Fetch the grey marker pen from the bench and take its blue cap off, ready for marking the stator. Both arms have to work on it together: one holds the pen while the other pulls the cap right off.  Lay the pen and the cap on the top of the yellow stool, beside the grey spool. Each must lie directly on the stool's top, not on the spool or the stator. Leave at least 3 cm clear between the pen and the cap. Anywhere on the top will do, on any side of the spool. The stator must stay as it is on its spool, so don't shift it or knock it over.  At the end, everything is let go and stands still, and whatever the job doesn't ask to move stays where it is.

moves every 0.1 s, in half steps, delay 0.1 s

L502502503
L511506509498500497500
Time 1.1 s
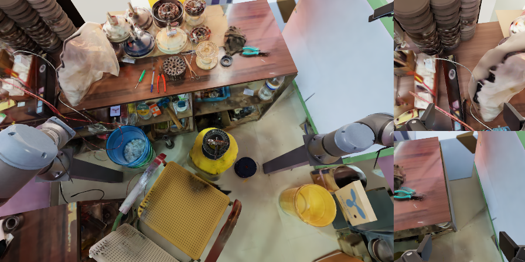C571 R661636405495588548600502507087 L296637377496587549600500508088

L524512520497500495500
L538520534493500490500
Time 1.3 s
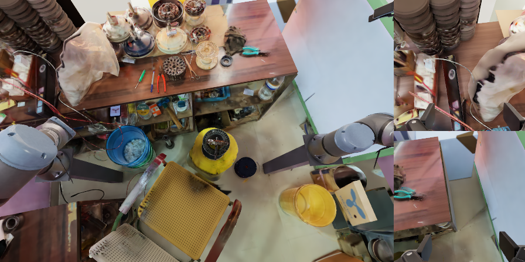C571 R661636405495588548600502507087 L296638377496587548600500508088

L558530548489502488500
L578540560485502486500
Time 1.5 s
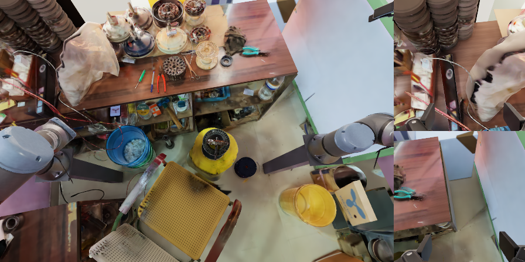C571 R661636405495588548600502507087 L298639379498588547600498508088

L604550572483502485500
L629560581480502485500
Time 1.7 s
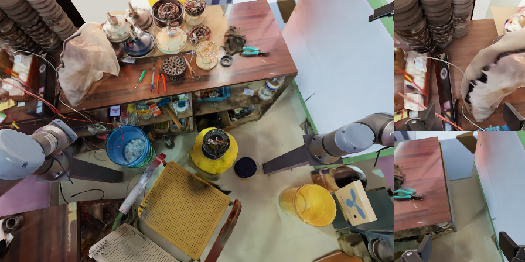C571 R661636405495588548600502507087 L303641382501589545600496507088

L654570585478500486500
L682580586476500487500
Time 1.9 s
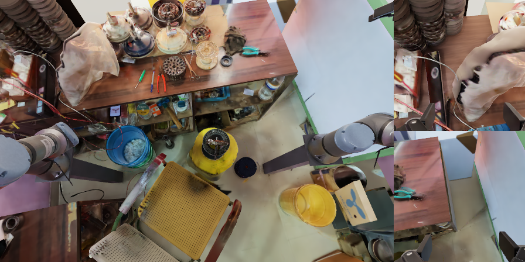C571 R661636405495588548600502507087 L310645387504591541599493507088

L710590581474500491500
L736598569474500494500
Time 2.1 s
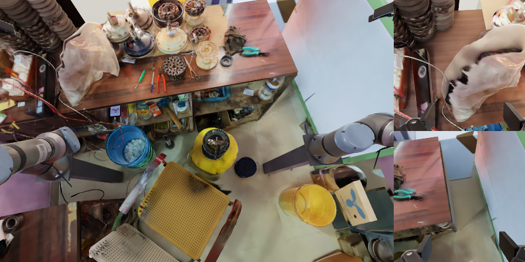C571 R661636405495588548600502507087 L320649392507593536599490508088

L691578550481500497500
L706584537483500500500
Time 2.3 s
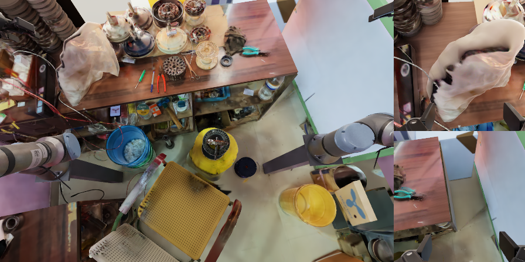C571 R661636405495588548600502507087 L333655397508595531599489508088

L725590521482498503500
L756604504485498506500
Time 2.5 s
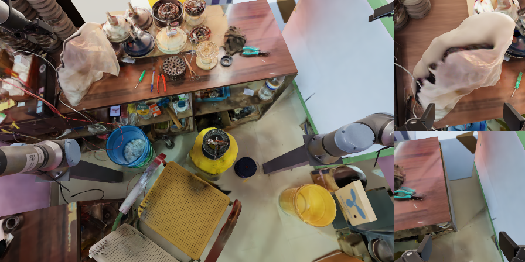C571 R661636405495588548600502507087 L345660399509596527599489509088

L707584497487498506500
L724590478490498507500
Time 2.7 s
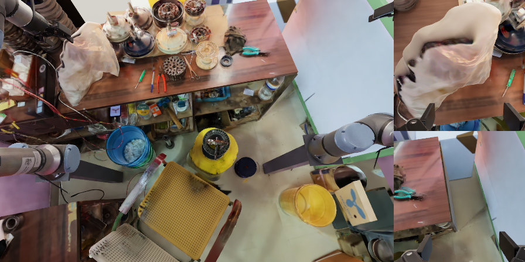C571 R661636405495588548600502507087 L359666400508597524599490509088

L732596458491500509500
L683576462495500506500
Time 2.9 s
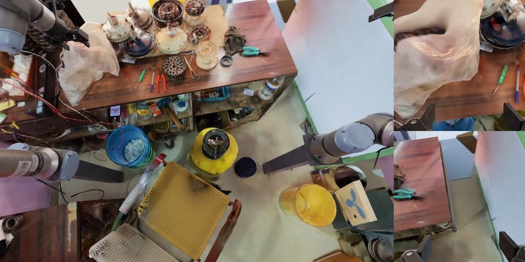C571 R661636405495588548600502507087 L372671399506597521599492510088

L700584444496500508500
L705588428497500509500
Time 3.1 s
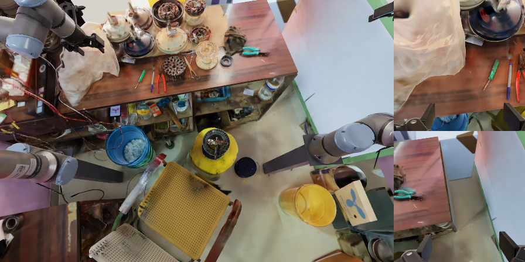C571 R661636405495588548600502507087 L385677397504598520599493510088

L715594409499500508500
L669574424500500507500
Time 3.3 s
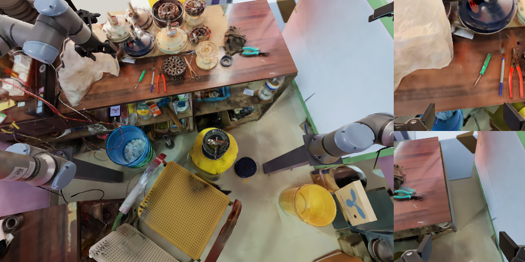C571 R661636405495588548600502507087 L396682393503598519599495510088

L660574415502500506500
L646568413502500506500
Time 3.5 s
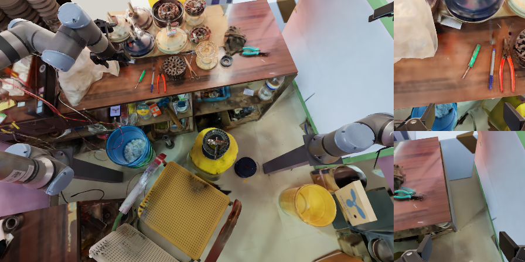C571 R661636405495588548600502507087 L408687388501598519599497510088

L636566412503500505500
L618558418503500505500
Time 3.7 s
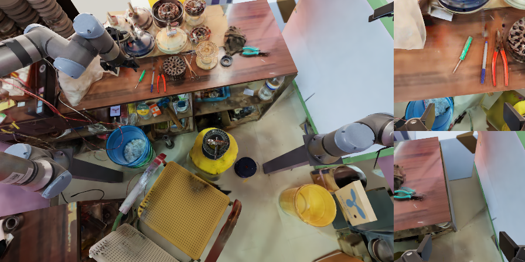C571 R661636405495588548600502507087 L417691383500598519599498510088

L591544434
L560528456
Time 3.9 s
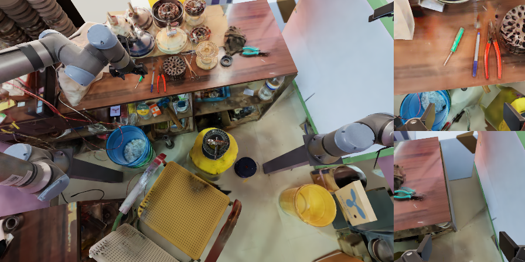C571 R661636405495588548600502507087 L424695378499598520599499510088

L536516475
L518508487
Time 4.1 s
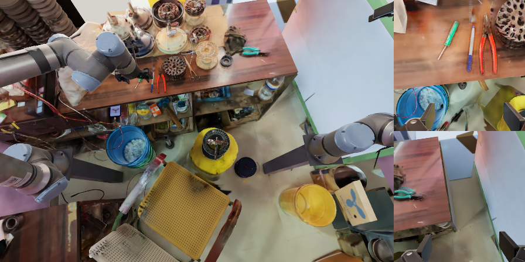C571 R661636405495588548600502507087 L428697375498598520599500510088

L509504496
L506502498
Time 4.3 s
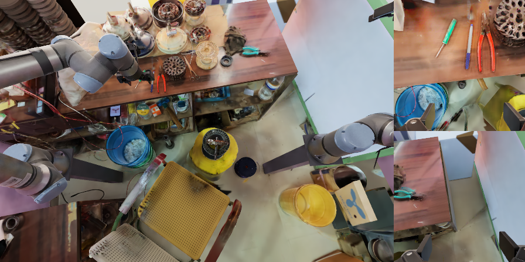C571 R661636405495588548600502507087 L430697374498598520599500510088

hold
hold
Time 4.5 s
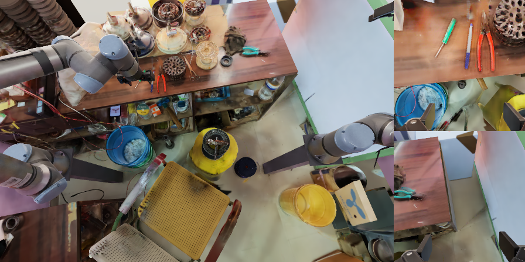C571 R661636405495588548600502507087 L430698374498598520599500510088

hold
hold
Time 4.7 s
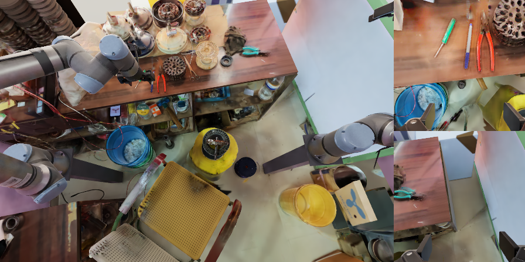C571 R661636405495588548600502507087 L430698373498598520599500510088

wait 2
L501516516496502501500
L506558561487508502500
L510616615475514503500
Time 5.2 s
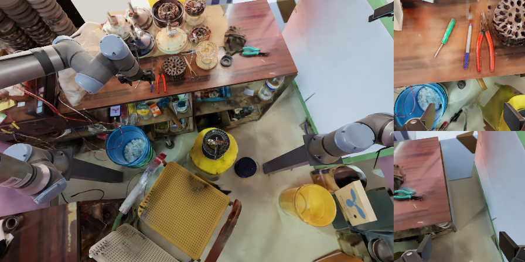C571 R661636405495588548600502507087 L431698374498598520600500510088

L506672662467520501500
L502652640471518501500
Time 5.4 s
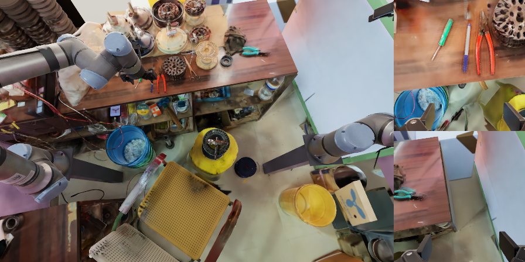C571 R661636405495588548600502507087 L431704380498599516600501507088

L493666644469518497500
L488642616475514496500
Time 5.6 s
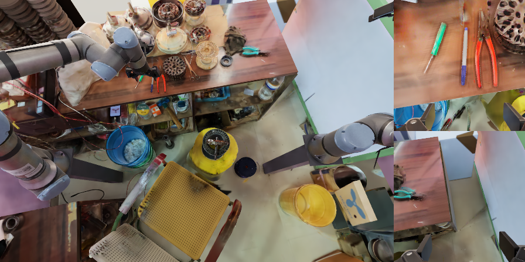C571 R661636405495588548600502507087 L432714389498600509600502503088

L488604584482510495500
L491568553488506496500
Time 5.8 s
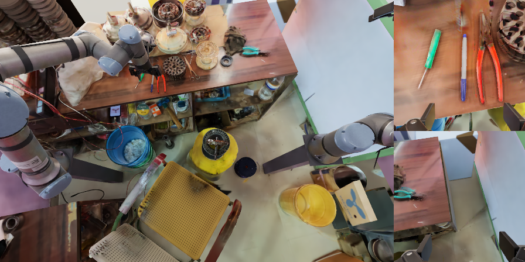C571 R661636405495588548600502507087 L431723397499600504600501500088

L493538529494504499500
L496518515
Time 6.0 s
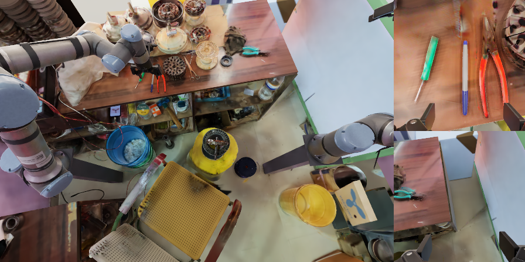C571 R661636405495588548600502507087 L431728400500600501600500498088

L497508507
L498504504
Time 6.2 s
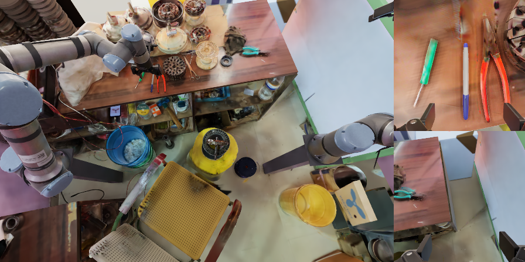C571 R661636405495588548600502507087 L431729401500600500600500498088

hold
hold
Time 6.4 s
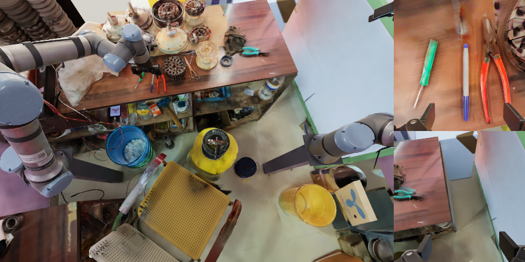C571 R661636405495588548600502507087 L430729402500600500600500497088

hold
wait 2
L500504507500500500460
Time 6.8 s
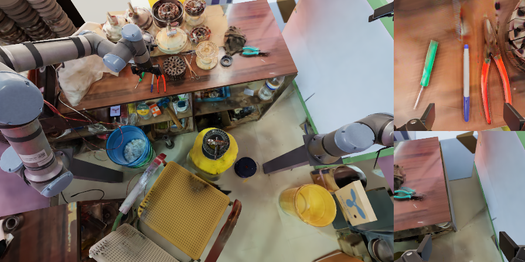C571 R661636405495588548600502507087 L430729402500600500600500497088

L501510516500500500460
L500516524500500500460
